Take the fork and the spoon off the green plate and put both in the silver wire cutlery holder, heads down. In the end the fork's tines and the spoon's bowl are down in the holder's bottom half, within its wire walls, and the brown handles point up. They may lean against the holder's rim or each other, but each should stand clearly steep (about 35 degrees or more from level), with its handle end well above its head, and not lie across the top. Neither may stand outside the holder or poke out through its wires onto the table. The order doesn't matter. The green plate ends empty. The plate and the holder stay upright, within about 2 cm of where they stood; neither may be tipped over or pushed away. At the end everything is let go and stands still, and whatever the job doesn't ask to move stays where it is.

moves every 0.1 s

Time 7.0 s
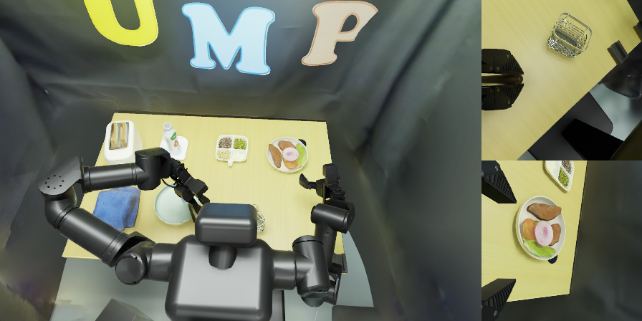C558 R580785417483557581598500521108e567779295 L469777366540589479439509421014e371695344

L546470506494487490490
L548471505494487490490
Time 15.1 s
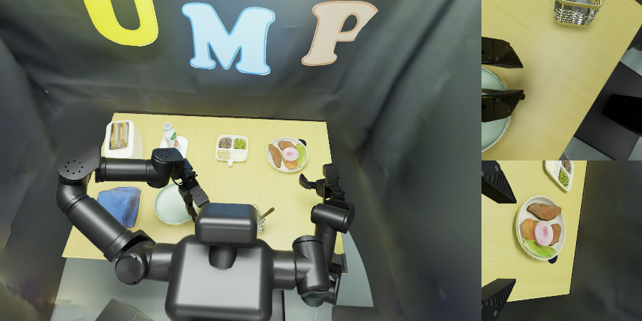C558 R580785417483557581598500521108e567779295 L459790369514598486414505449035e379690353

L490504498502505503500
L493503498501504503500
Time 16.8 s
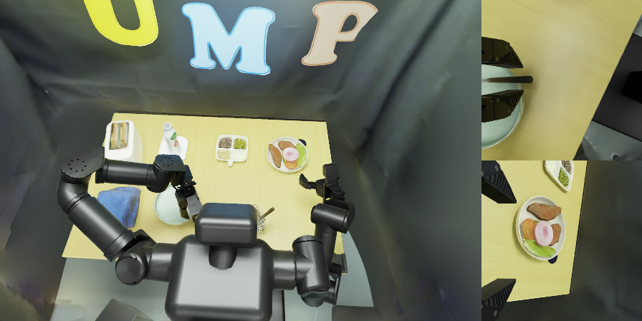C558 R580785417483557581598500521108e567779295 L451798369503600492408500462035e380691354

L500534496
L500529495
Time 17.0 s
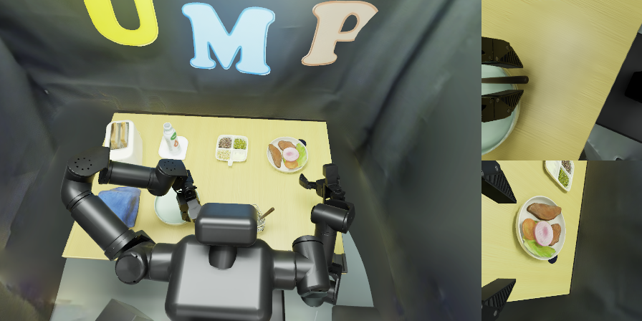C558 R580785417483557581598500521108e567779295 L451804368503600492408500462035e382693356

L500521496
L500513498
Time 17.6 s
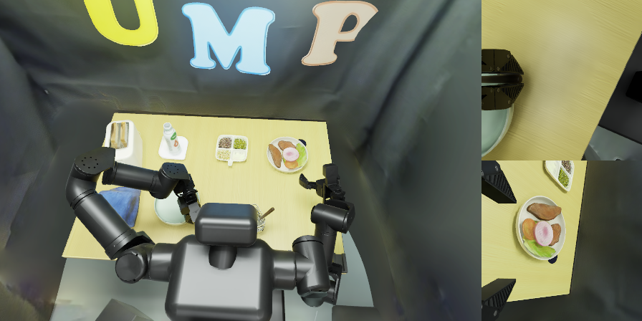C558 R580785417483557581598500521108e567779295 L451809367503600492408500461014e383695358

L500501499500500500486
L500501499500500500486
L500501499500500500486
L506490502498497497490
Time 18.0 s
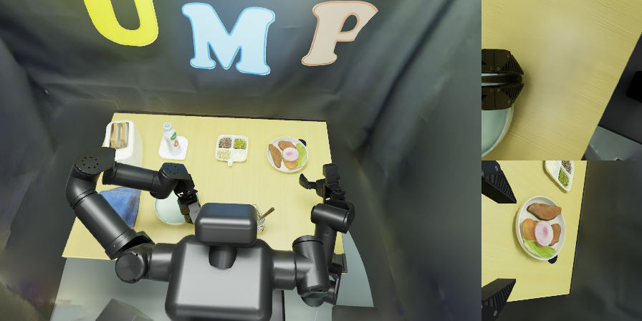C558 R580785417483557581598500521108e567779295 L451809367504600491408500461014e383695357

L512479505497493495490
L520466513496489493490
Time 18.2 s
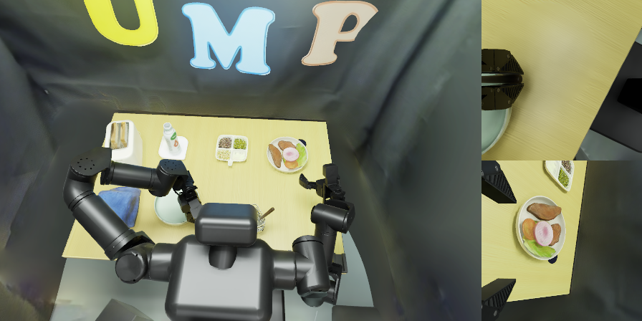C558 R580785417483557581598500521108e567779295 L454804367508599487411502455014e381695356

L527458515494486491490
L532456518495485490490
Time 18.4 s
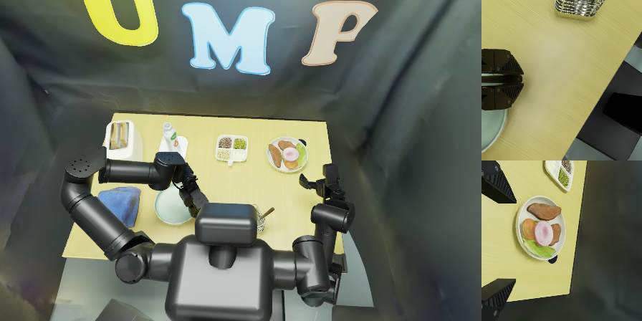C558 R580785417483557581598500521108e567779295 L460795369517597483417505445014e380694355

L534458518495486490490
L537460518495486490490
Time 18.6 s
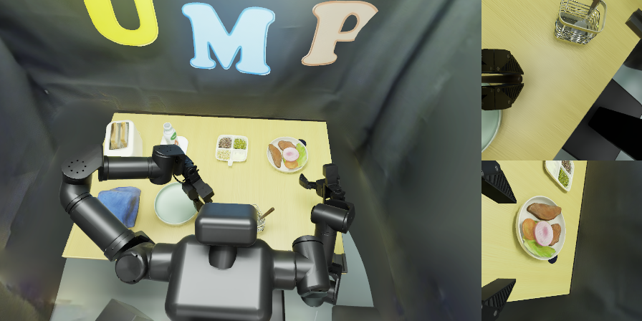C558 R580785417483557581598500521108e567779295 L468787372526595481423508436014e381693355

L538462518494485490490
L540464516494486490490
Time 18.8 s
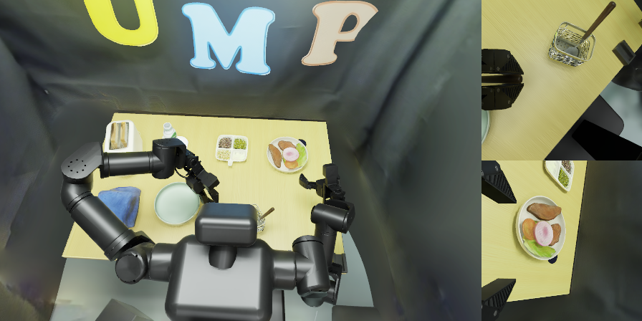C558 R580785417483557581598500521108e567779295 L476779375535591479432509428014e382692356

L542466517494486490490
L544467516494486490490
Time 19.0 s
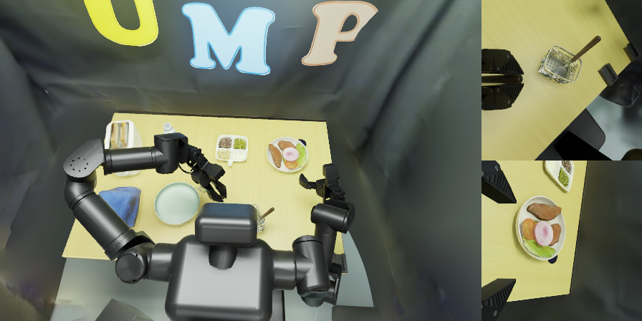C558 R580785417483557581598500521108e567779295 L485772378544587479441510420014e384692358

L544468515494485490490
L542470513494485490490
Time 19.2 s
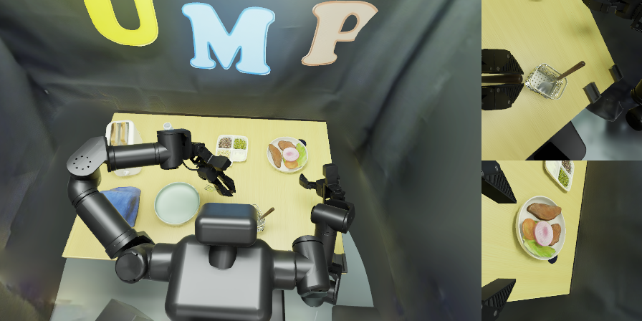C558 R580785417483557581598500521108e567779295 L494766381552583480451510413014e387691359

L540472511494486491490
L538475509493486491490
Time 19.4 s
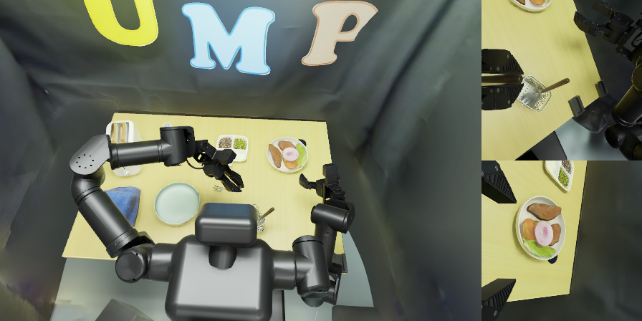C558 R580785417483557581598500521108e567779295 L503761383560578482461508408014e389691361

L536477507493486490490
L532480505493486490490
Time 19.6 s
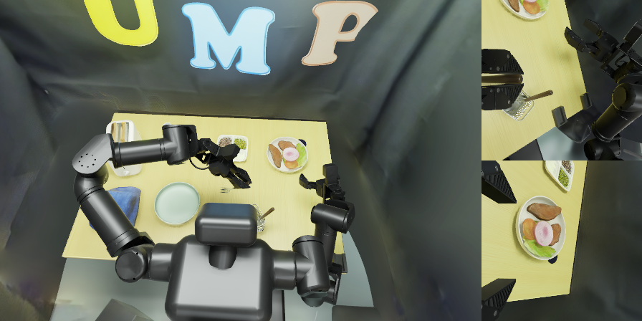C558 R580785417483557581598500521108e567779295 L510756384568572484472505404014e391692362

L531481502493486490490
L528483499493486490490
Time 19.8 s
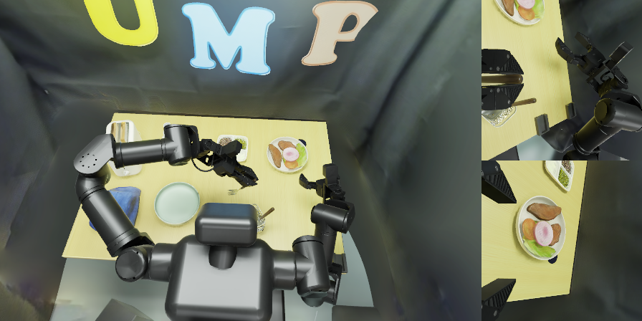C558 R580785417483557581598500521108e567779295 L517752385574566489484502401014e391693363

L524486496494488491490
L514492497496493495490
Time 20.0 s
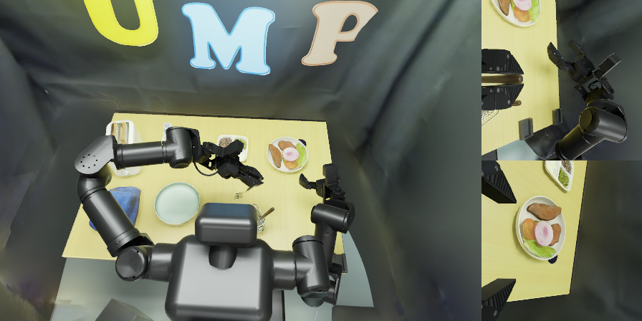C558 R580785417483557581598500521108e567779295 L521750384578562492491498400014e391695363

L512493497496494495490
L514493497496491494490
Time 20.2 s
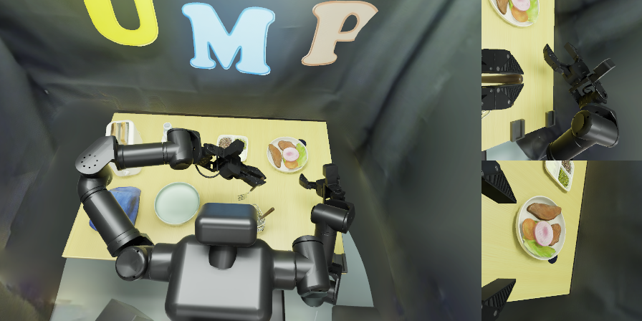C558 R580785417483557581598500521108e567779295 L523749384580559494495496400014e391696363

L512494495496492494490
L508495496497496496490
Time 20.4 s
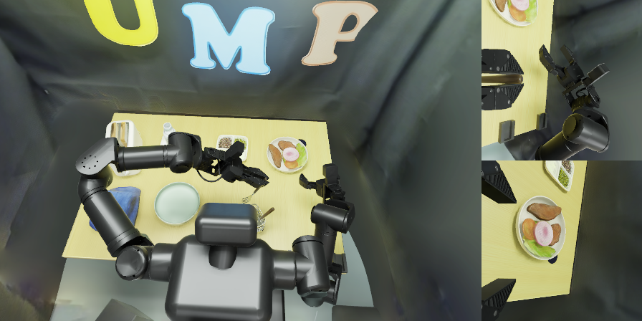C558 R580785417483557581598500521108e567779295 L526748383583555498502493400014e391698364

L506496497498496497490
L507496497498495496490
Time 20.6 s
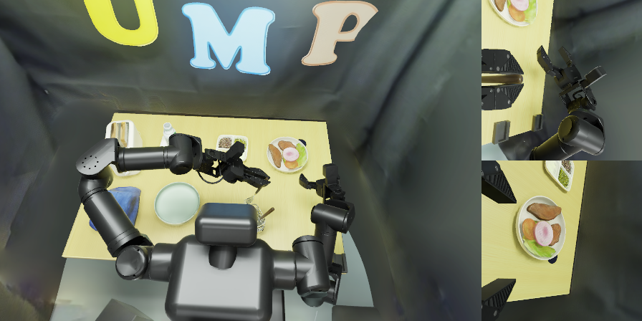C558 R580785417483557581598500521108e567779295 L527747383585553500505491401014e390699364

L506496495498496496490
L505497497498496497490
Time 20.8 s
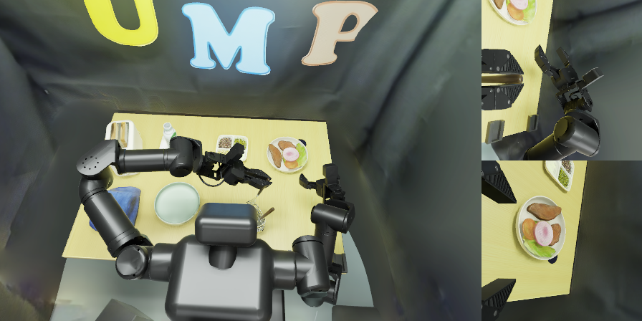C558 R580785417483557581598500521108e567779295 L528747382586551502508490401014e390700364

L505496497498496497490
L505497497498496497490
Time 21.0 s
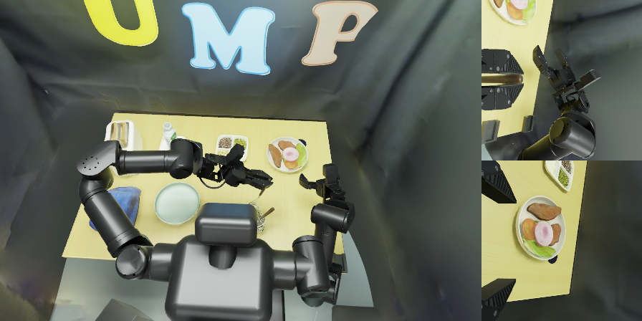C558 R580785417483557581598500521108e567779295 L530746382587550504511488401014e390701364

L504497497498497498490
L502498498
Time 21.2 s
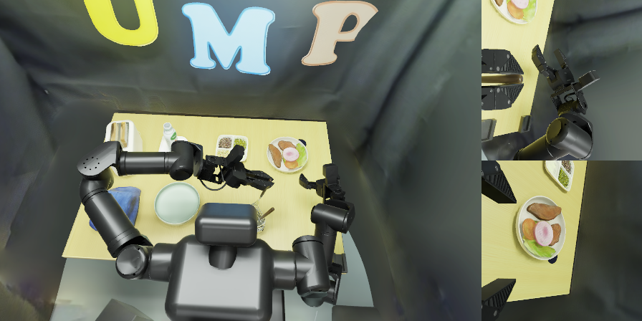C558 R580785417483557581598500521108e567779295 L530746381587549505513487402014e390702364

L501498500
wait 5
L499510500
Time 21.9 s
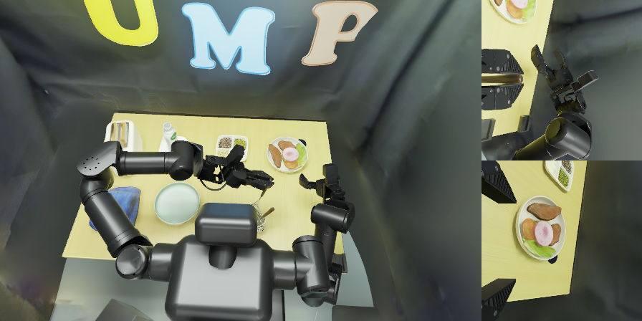C558 R580785417483557581598500521108e567779295 L530746381587548505513487402014e390702364

L497520499
L494532497
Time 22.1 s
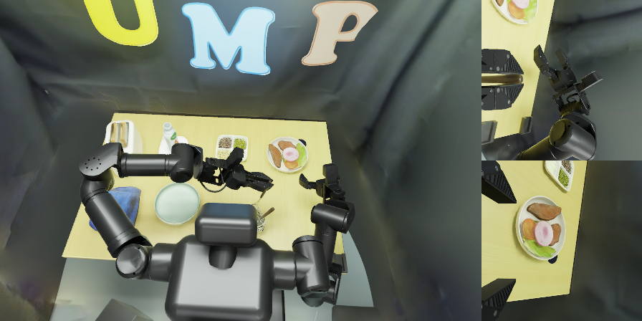C558 R580785417483557581598500521108e567779295 L530751381587548505513488402014e390705364

L494536497
L495532496499500500490
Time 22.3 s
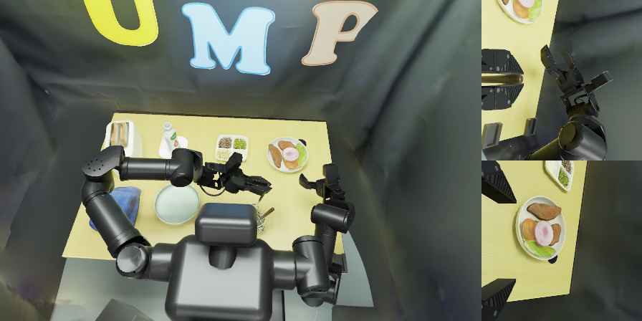C558 R580785417483557581598500521108e567779295 L529757381587548505513488402014e389708364

L494532496
L494535497
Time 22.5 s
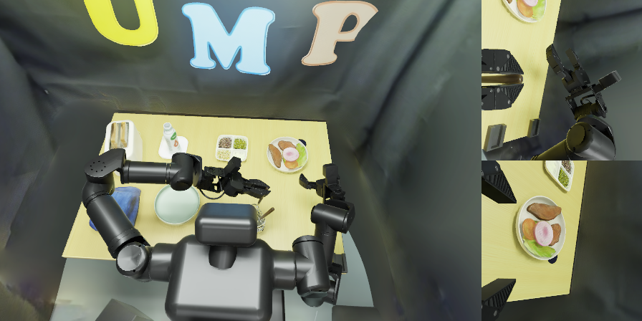C558 R580785417483557581598500521108e567779295 L528763380588548505512488401014e389712363

L495529498498499500490
L496522498
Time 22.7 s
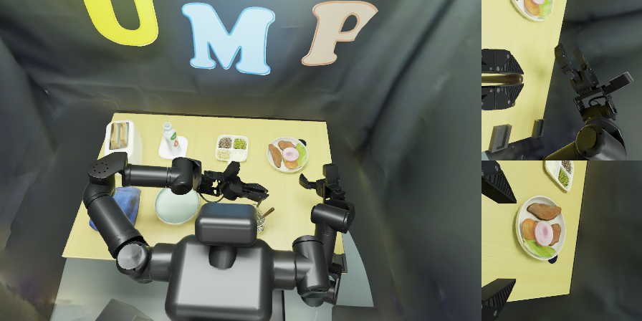C558 R580785417483557581598500521108e567779295 L527769379588548505513487402014e389715363

L496520499
L496518499
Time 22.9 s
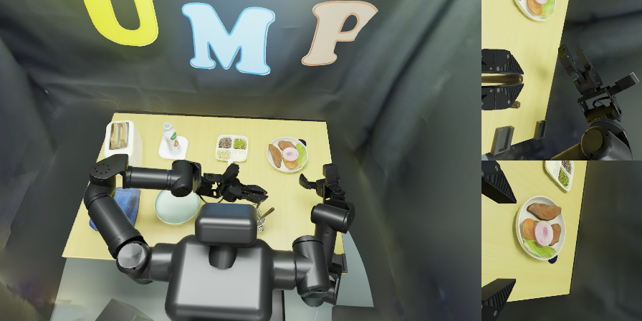C558 R580785417483557581598500521108e567779295 L527772379588548505513487402014e388717363

L497512499
L499505500500500500519
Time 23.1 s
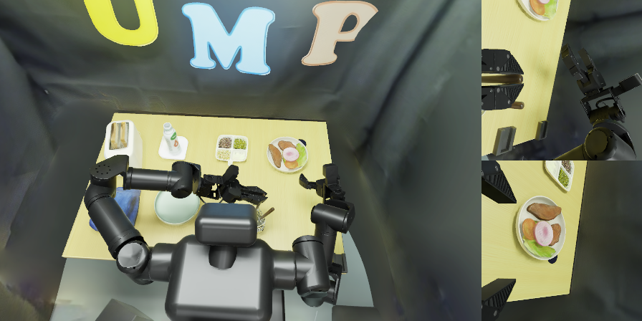C558 R580785417483557581598500521108e567779295 L526774379588548505513487402015e388718363

L499503500500500500519
L499501500500500500516
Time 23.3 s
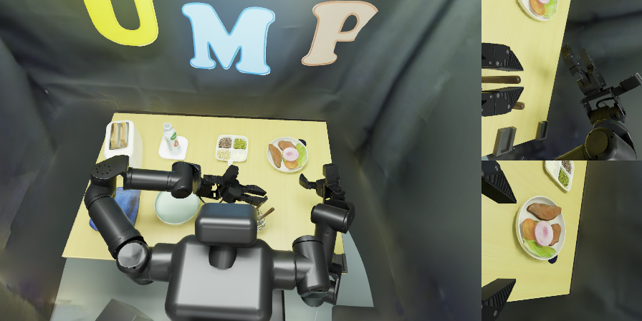C558 R580785417483557581598500521108e567779295 L526774379588547505513487402027e388718363

L499501500499500500507
hold
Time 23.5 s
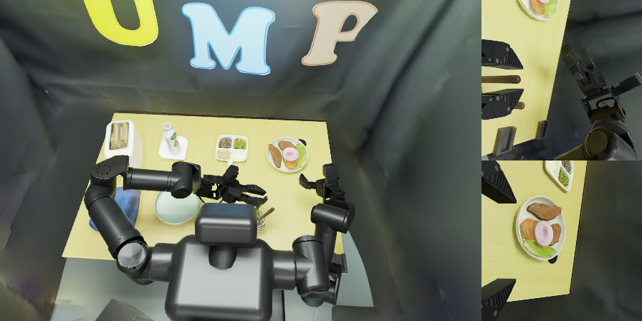C558 R580785417483557581598500521108e567779295 L526774379588547505513487402031e388718363

hold
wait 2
L494494499
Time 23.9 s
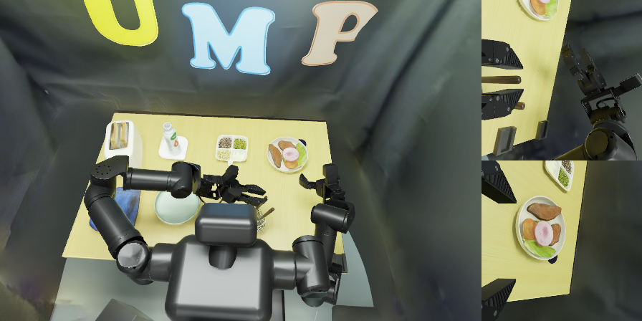C558 R580785417483557581598500521108e567779295 L526774379588547505513486402031e388717362

L488487499
L482475499501500500515
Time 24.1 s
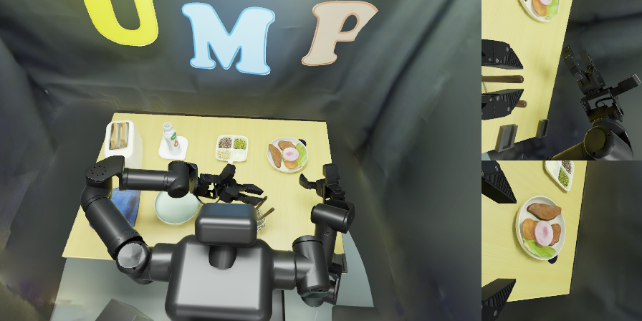C558 R580785417483557581598500521108e567779295 L522771379588548505513485402033e385716360

L479467499501500500515
L480462500501501500527
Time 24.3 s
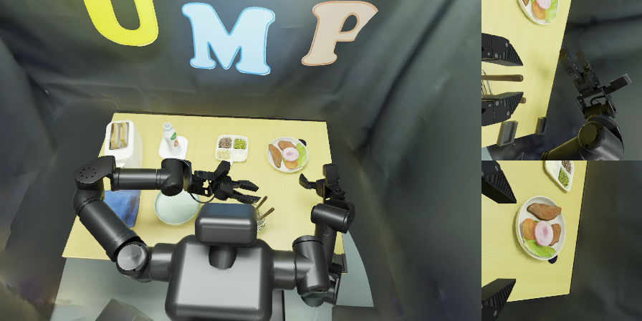C558 R580785417483557581598500521108e567779295 L518765379588548505513485402045e380712357

L482462499501501500520
L488469500502500499521
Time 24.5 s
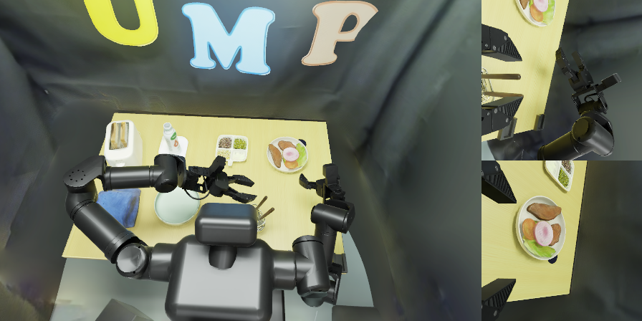C558 R580785417483557581598500521108e567779295 L514758379588548505513485402059e377709354

L492477500502500499513
L496489499501500500508
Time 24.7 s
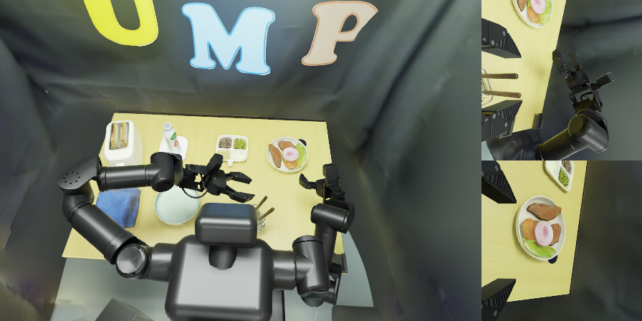C558 R580785417483557581598500521108e567779295 L513754378588547505513486402067e375707352

L499495500
hold
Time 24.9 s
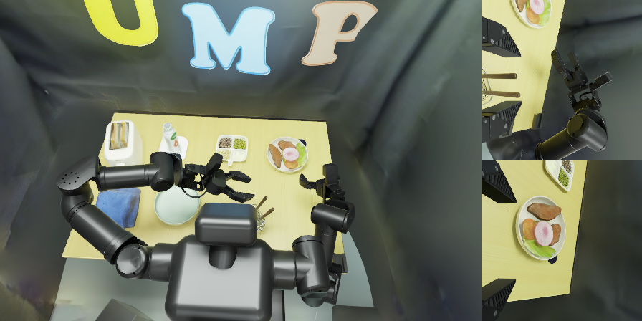C558 R580785417483557581598500521108e567779295 L513754378588547505513486402069e375707352

hold
hold
